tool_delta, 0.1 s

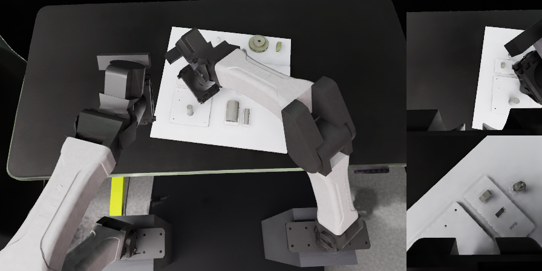R -3 750 384, -25 93 29, 77 1 64, 9. L -146 625 297, -3 71 70, 100 2 3, 25. Camera 786, 0 94 35, 100 0 0

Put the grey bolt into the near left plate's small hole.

R500500500500500500520 L500500500500500500501
